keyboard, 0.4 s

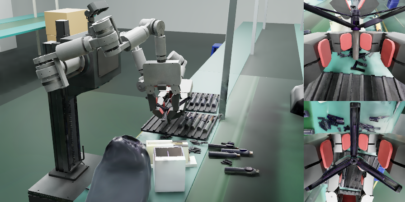R 66 690 1666, 7 100 4, -98 6 18, 10. L 84 722 1733, -23 41 -88, -96 7 29, 2. Camera 852, 0 34 94, 100 0 0

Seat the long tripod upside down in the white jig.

R> d1 f3 w1 x10 L> d1 f1 x2
